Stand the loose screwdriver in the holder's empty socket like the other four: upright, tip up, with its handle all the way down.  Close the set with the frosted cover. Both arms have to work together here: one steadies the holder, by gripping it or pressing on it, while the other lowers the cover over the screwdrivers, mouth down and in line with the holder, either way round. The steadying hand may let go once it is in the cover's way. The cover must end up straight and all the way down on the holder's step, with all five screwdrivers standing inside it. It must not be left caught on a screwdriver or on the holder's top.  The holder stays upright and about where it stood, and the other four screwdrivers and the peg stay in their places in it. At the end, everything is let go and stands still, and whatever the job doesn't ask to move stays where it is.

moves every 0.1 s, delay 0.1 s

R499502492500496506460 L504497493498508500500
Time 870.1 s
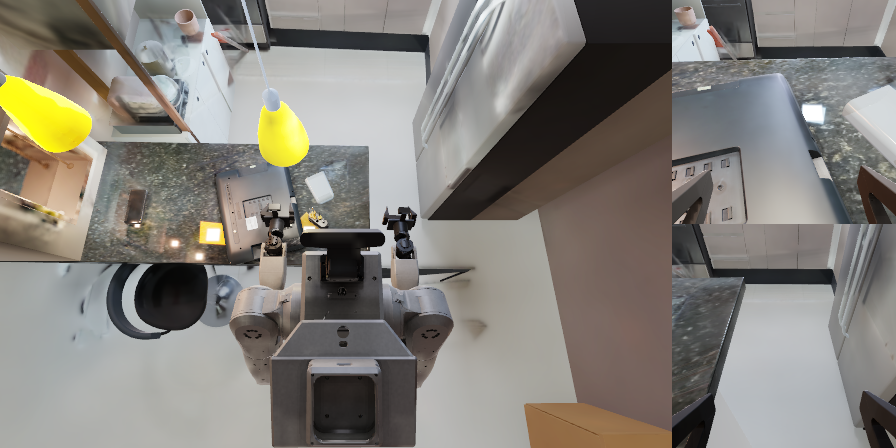C573 R568818368501537593600501499089e561805209 L441814371499535594600503500089e444806211

R499506484500491513460 L506490488497516502500
R500508475497491516472 L507492480496519504500
R500512469492494515492 L506496477496518505500
R494511470488497514500 L513502473495519503500
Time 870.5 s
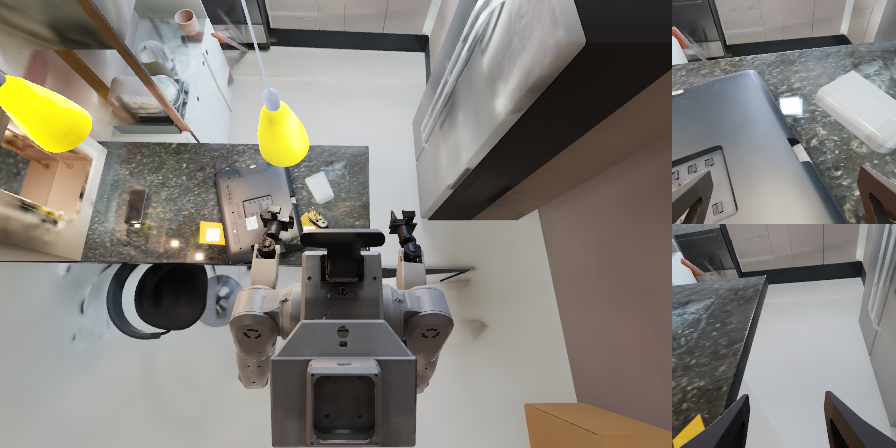C573 R567820361484539591597521508046e562803205 L445813365520540589597504476089e432802208

R492509472487498513500 L515504472495520502500
R491508475485500513500e496493489 L515505472496520503500
R492507476484502511500e497495492 L514507472496519503500
R492506478484502509500 L515508474496519503500
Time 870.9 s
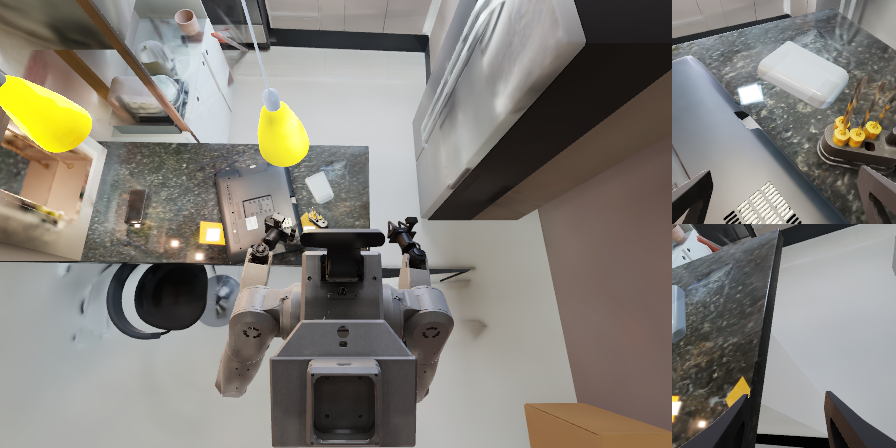C573 R563823351475554580592539503046e560800200 L453816353543547577587501450089e416795204

R491506480484502509500 L517509474496520503500
R489508480483502509500e506499499 L517511479496520503500
R487506482483502509500e541496497 L519514482496520503500
R489506481482500507500 L510510492498511502500
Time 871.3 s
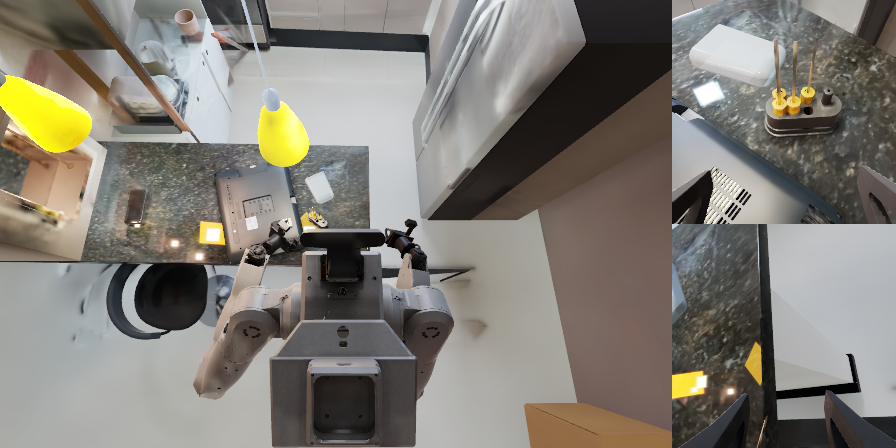C573 R558825344470567568586550489046e561800200 L461821343562552559570498429089e403790204

R489508479480499506500e574493505 L500501501501503502500
R486511478478499506500e567495511 L497497505
R481511477476498506500e555498517 L499497503
R481512477475497505500e541503522 L499497503
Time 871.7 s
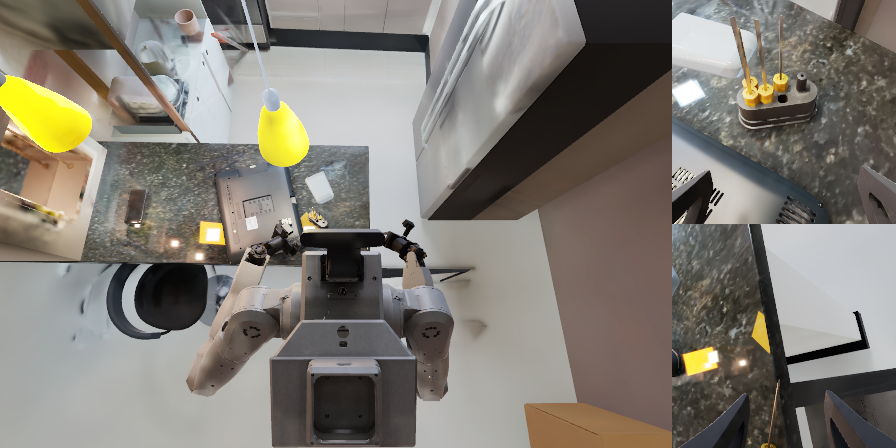C573 R554829337465579551582552477046e580799202 L462822342563553556567498426089e399788206

R481511481477497504500e577492534 L499497503
R485508487484498503500e595480536 L499498503
R489512488486498501500e605472541 L499498502
R492516487486498499500e600469543
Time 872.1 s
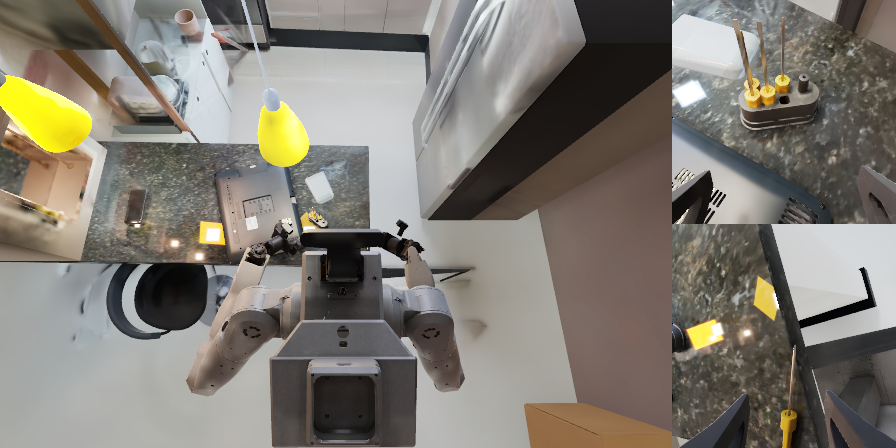C573 R549829334460583539580552471046e596797209 L462822342563553557567498426089e399788206

R491517487487498500500e590470544
R493516489488498499500e578472543
R496516490490499498500e566474540
R498514492492499498500e554477536
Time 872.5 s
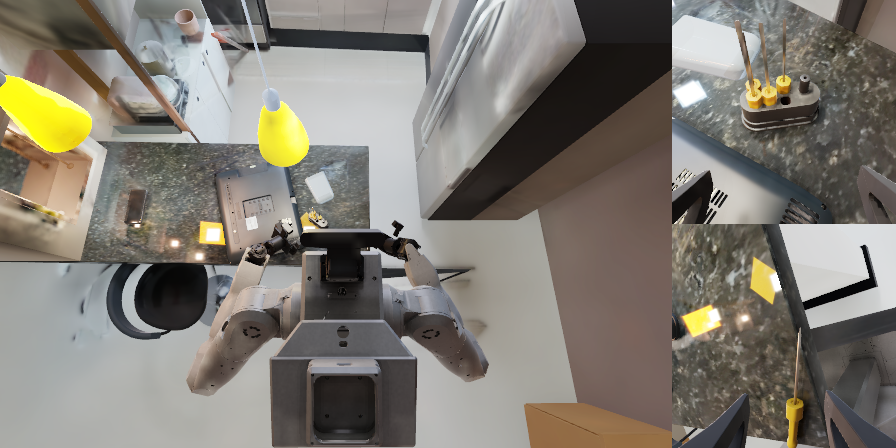C573 R544832332458585530580551468046e614792219 L462822342563553557567498426089e399788206

R500512495493499498500e543481532
R501510498495499498500e531485527
R503506502
R503503502
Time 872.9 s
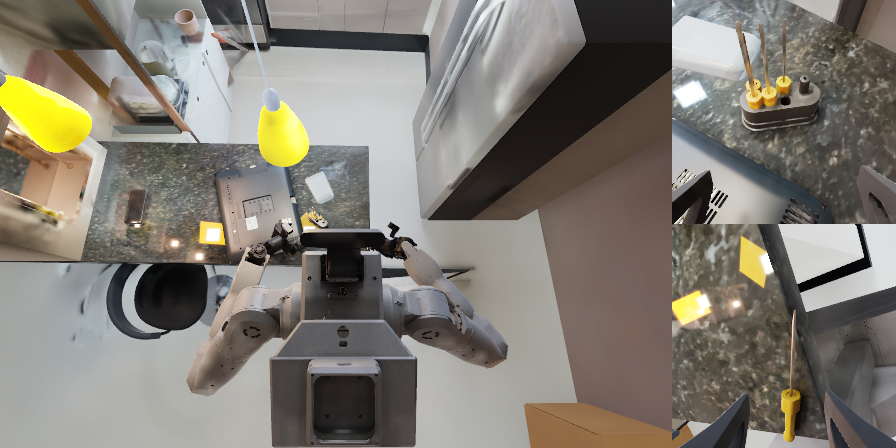C573 R543835331459588524582547467046e626787228 L462822342563553557567499426089e399788206

R501502500e508494505
R501503498e508494504
R503503499
R503502501
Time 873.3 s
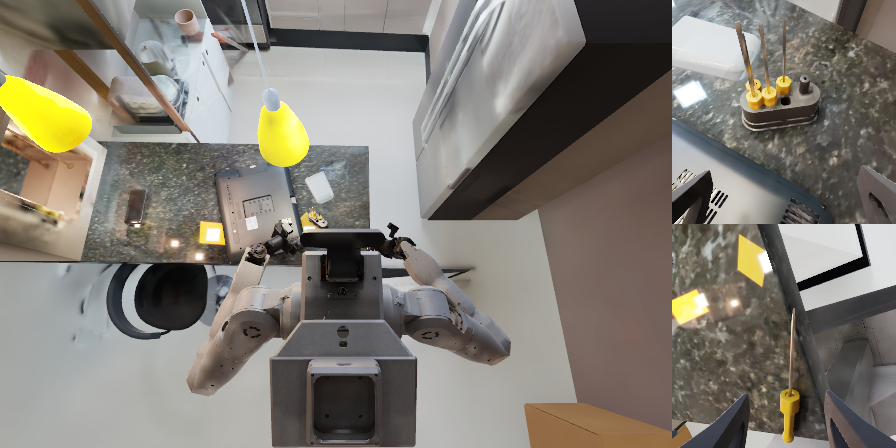C573 R543836330459588523582547466046e628786229 L462822342563553557567499426089e399788206

hold
hold
hold
hold
hold
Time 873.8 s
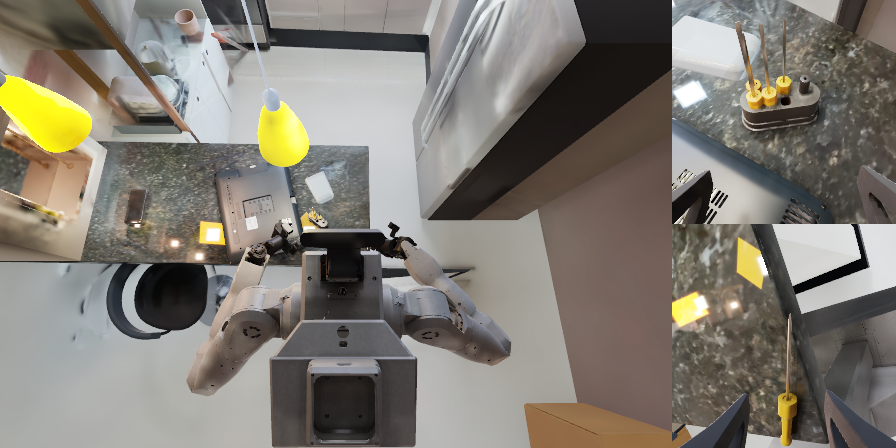C573 R543836330459588524582547466046e628786229 L462822342563553557567499426089e399788206

R497508500500500500466
R493514500500500500466
R493512500500500500478e510495514
R492508502e514493519
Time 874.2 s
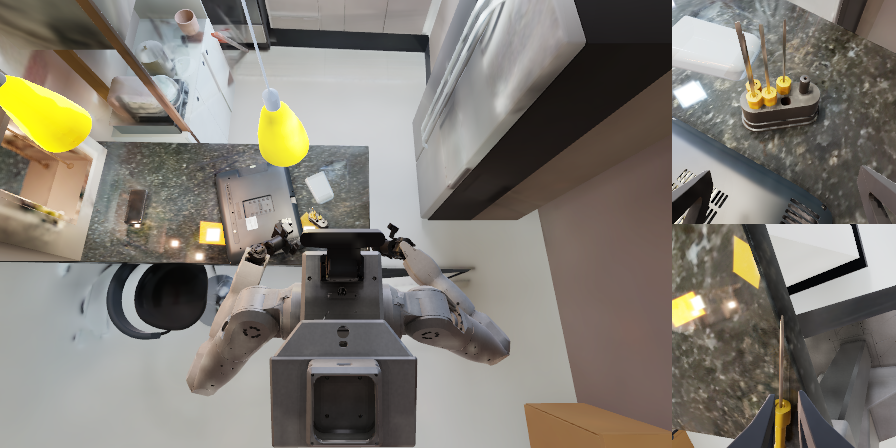C573 R540841329459588523581547465009e629786231 L462822342563553557567499426089e399788206

R499508506
R500507508
R497508504e507497513
R494505500e511494516
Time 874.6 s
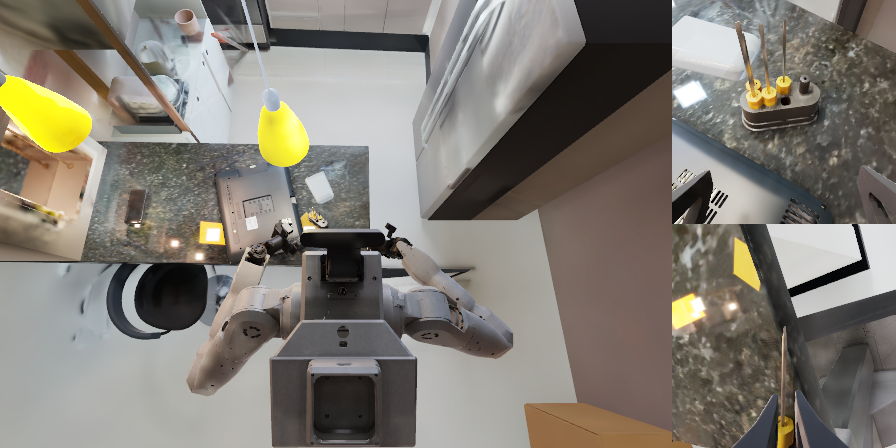C573 R539843331459588524581547465010e632784236 L462822342563553557567499426089e399788206

R499503502
R503502508
R499504504
R497504502e508495514
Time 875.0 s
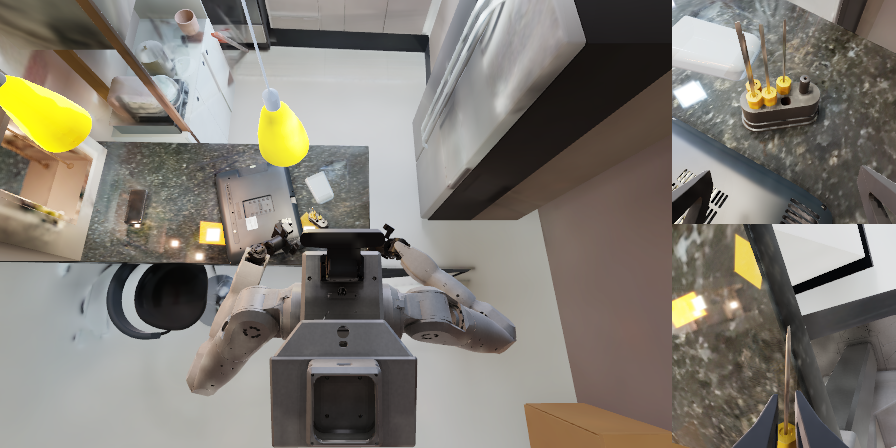C573 R539845331459588524581547466010e634783239 L462822342563553557567499426089e399788206

R496503501500500501489e510493516
R501501504500500499489
R505499507
R500499503e503498505
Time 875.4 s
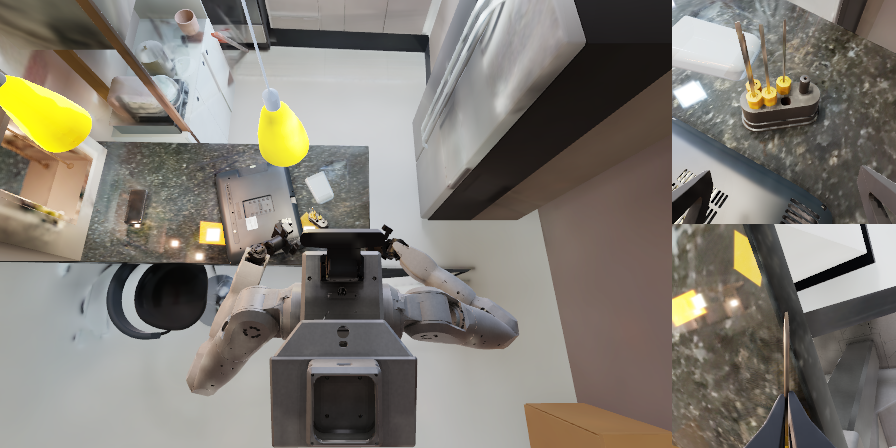C573 R538846331459588523581547465002e636782242 L462822342563553557567499426089e399788206

R498499500e502498503
hold
hold
hold
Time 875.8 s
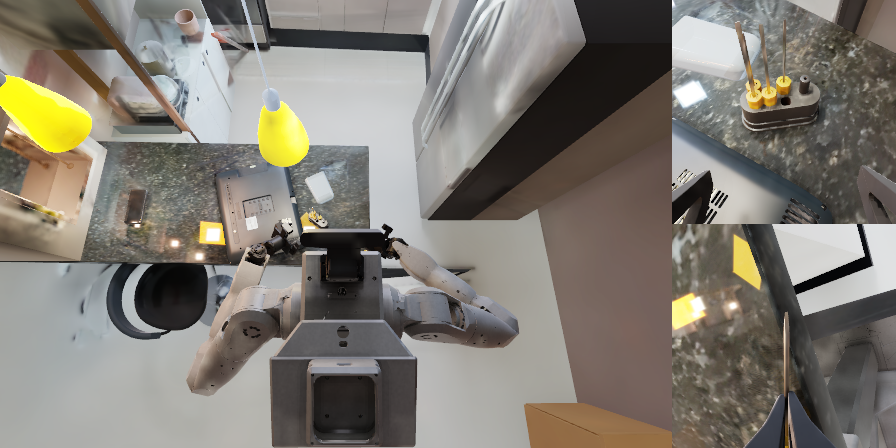C573 R538846332459588523581547465002e636782243 L462822342563553557567499426089e399788206

R493486503506497501498
R486473506511495501498
R481470506516493501498
R480475506517492501498e505496504
R480481503517492500498e504496504
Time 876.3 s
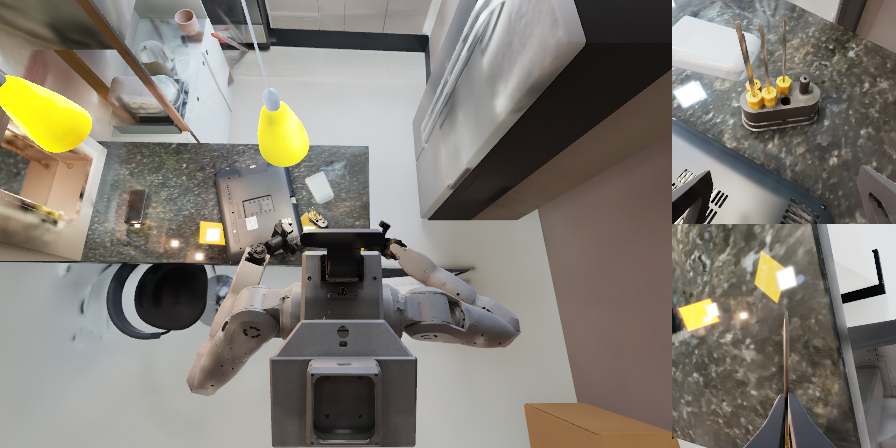C573 R531837334456582537583553482002e637781244 L462822342563553557567499426089e399788206

R482482505517492500498
R481480507517492501498
R482482506517492501498
R481483504517492501498
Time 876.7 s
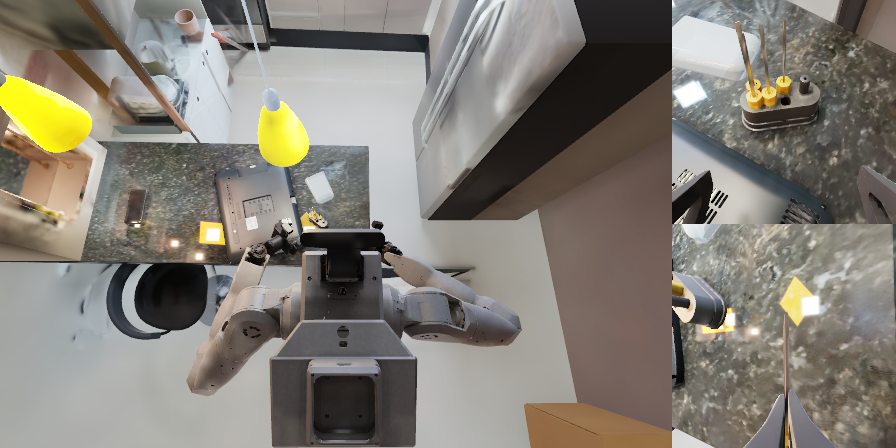C573 R524830337451571550584554505002e637780244 L462822342563553557567499426089e399788206

R481484503517492501498
R481484504517491501498
R481484505517491501498
R482484505517492501498e495505500
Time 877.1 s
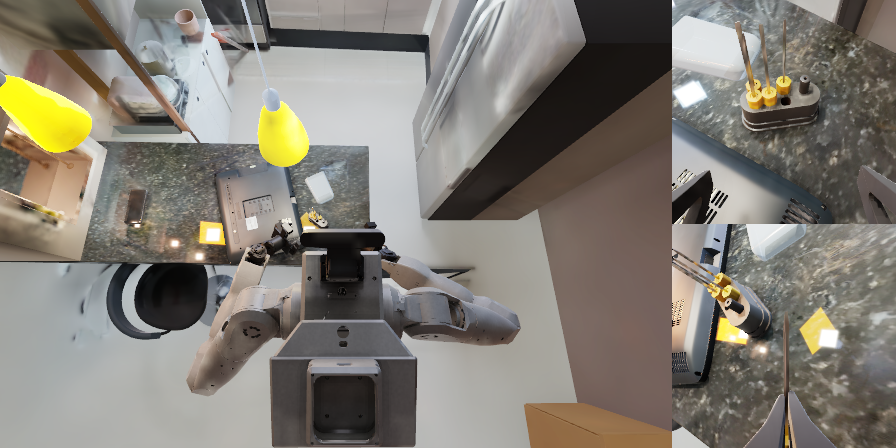C573 R517823338443557559581551529002e637781245 L462822342563553557567499426089e399788206

R482485505517492501498e494506499
R480487504516492502498
R480488503516492502498
R481486505517492502498
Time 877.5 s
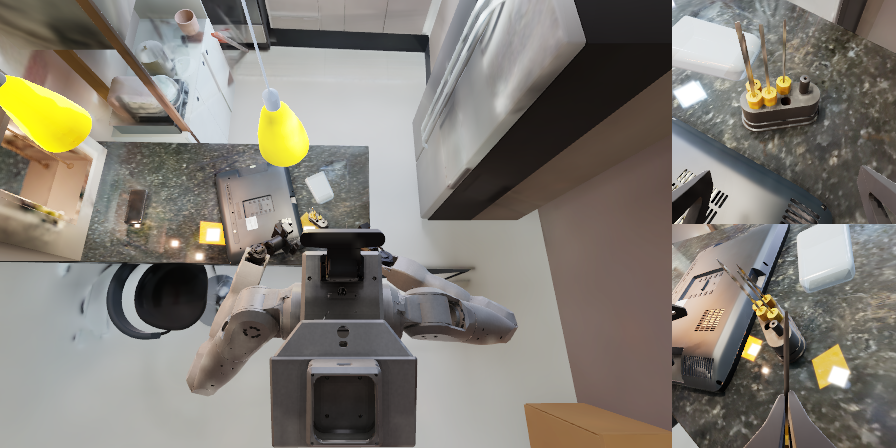C573 R509818339435541563575543550002e635783246 L462822342563553557567499426089e399788206

R482486506517492501498
R481487506517491501498
R481487505517491502498
R481487506517491502498
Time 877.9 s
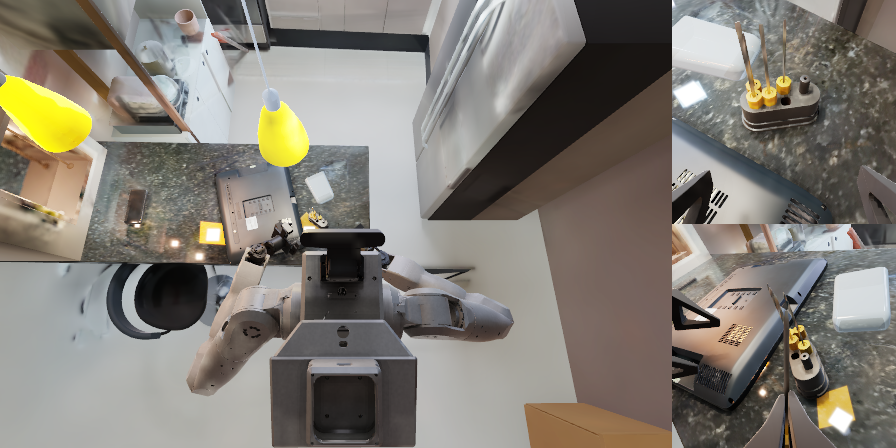C573 R502812341426524563567529568002e633785249 L462822342563553557567499426089e399788206

R481488506517492502498
R480488506517492502498
R480488506517491502498
R480488506516491502498
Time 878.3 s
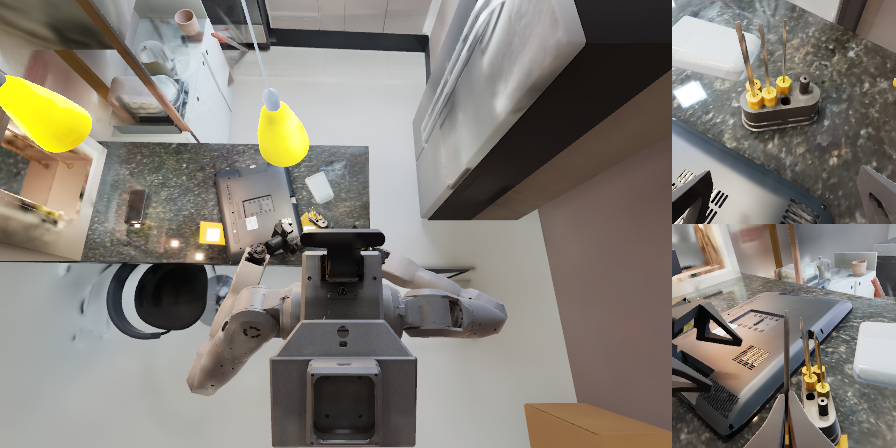C573 R495808342418508556557513581002e630788253 L462822342563553557567499426089e399788206

R481489508517491502498e485513512
R481489507517491502498e484514512
R480491506516491502498
R480491508517491502498
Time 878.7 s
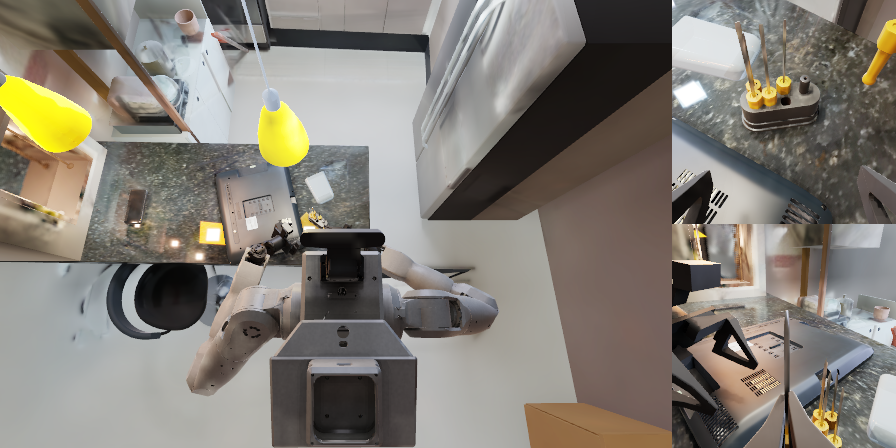C573 R487805343411495545545494589002e625792259 L462822342563553557567499426089e399788206

R481491510517491502498
R481496511516491503498
R482501511515491503498
R489502509509495501498
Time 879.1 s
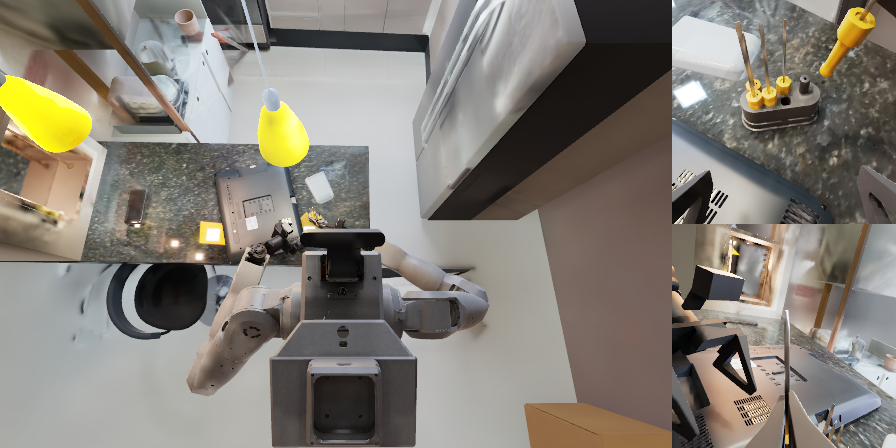C573 R481803347406483531534474590002e620796266 L462822342563553557567499426089e399788206

R495504508503499500498
R499505505
R500508505
R500508504
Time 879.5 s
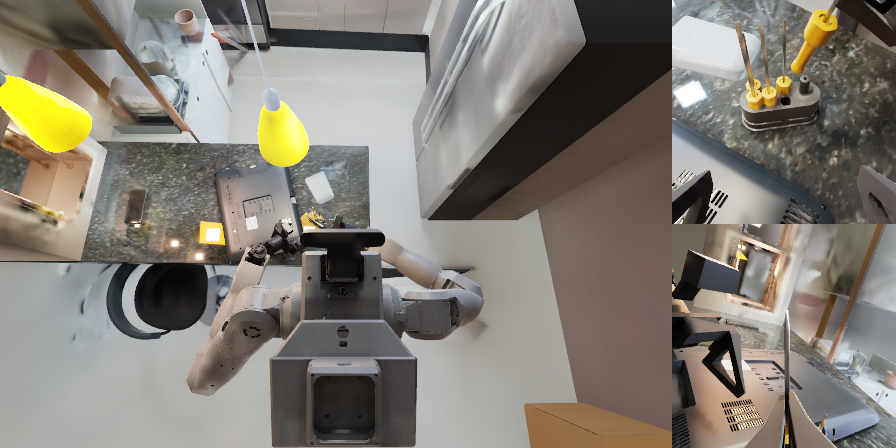C573 R481805351406483530533471590002e617797269 L462822342563553557567499426089e399788206

R498505502
R498505502
R499506503
R499506503
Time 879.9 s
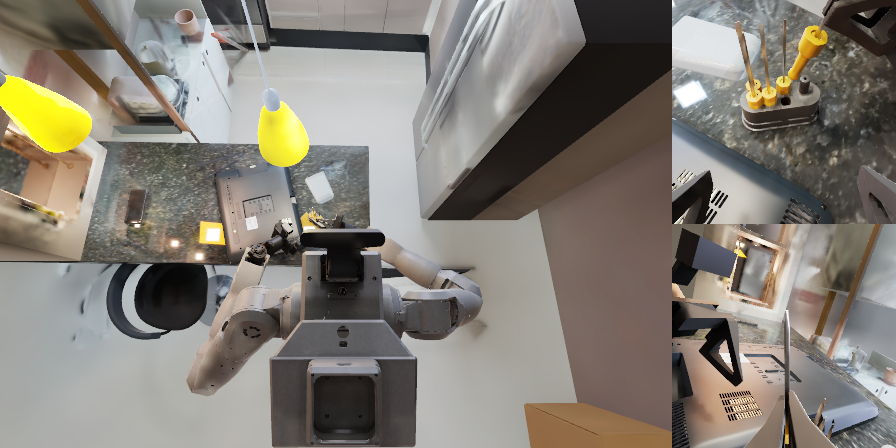C573 R481808352406483530533471590002e616798269 L462822342563553557567499426089e399788206

R499504502
R498501500
R498499499
R497498499
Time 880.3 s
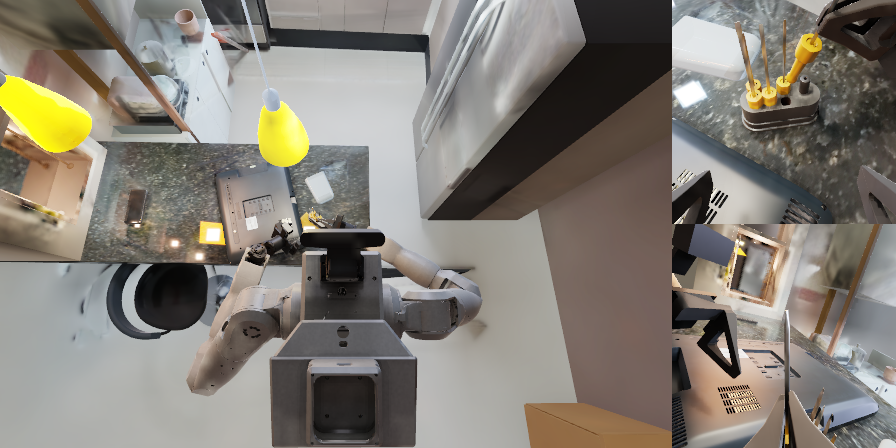C573 R481810352406483530533471590002e616798270 L462822342563553557567499426089e399788206

R498499499
R498499499
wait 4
R500508500500499502498
R501516500501498503498
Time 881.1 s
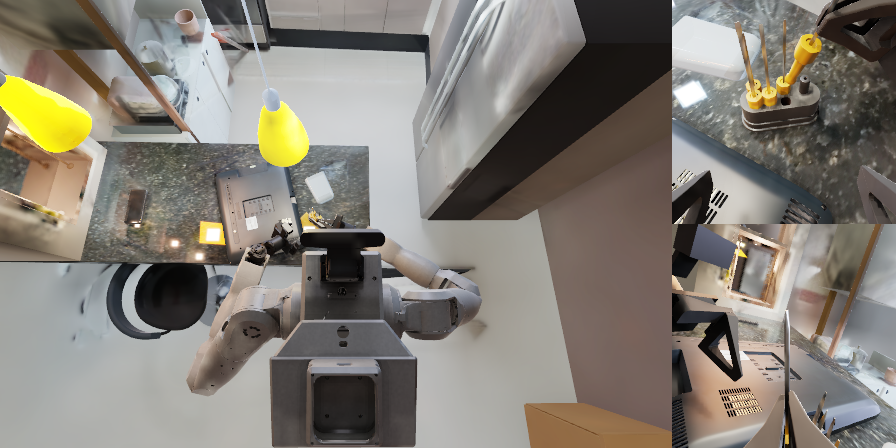C573 R480810352406481528533471590002e615799270 L462822342563553557567499426089e399788206

R500521503
R500518504
R499509504
R499507503
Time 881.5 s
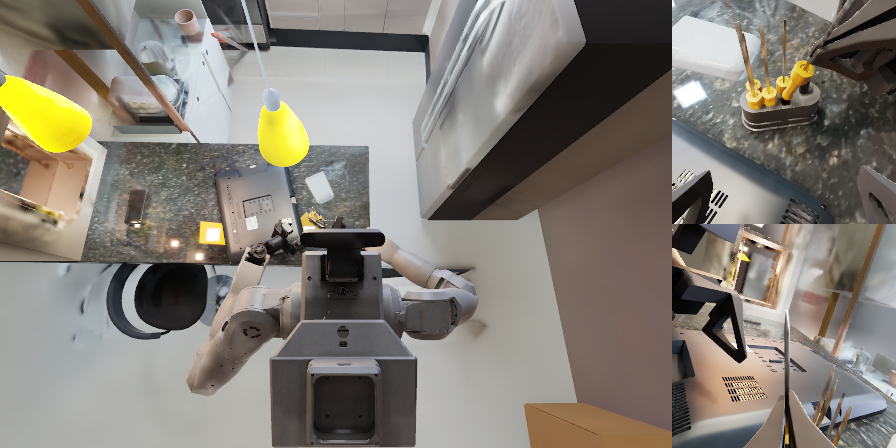C573 R481817353406480528532472590002e612800270 L462822342563553557567499426089e399788206

R499507503
R500507502
R500506501
R500506500
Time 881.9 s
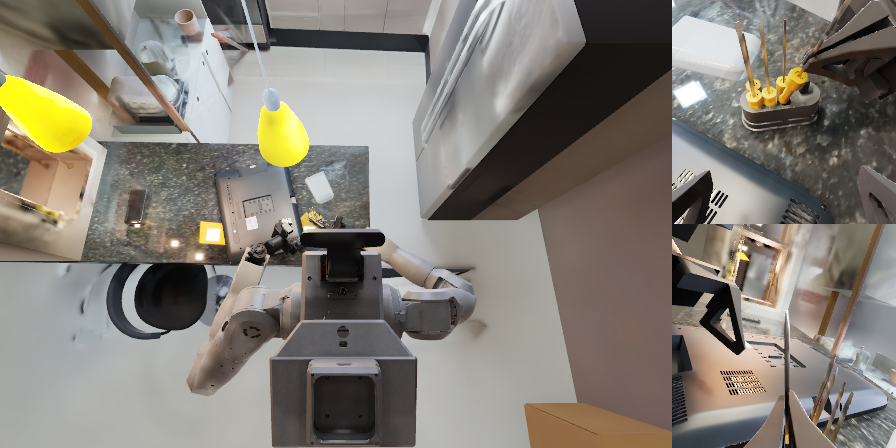C573 R480819354406480528533472590002e611801271 L462822342563553557567499426089e399788206

R500506499
R500506498
R501507496
R501507495e498502492
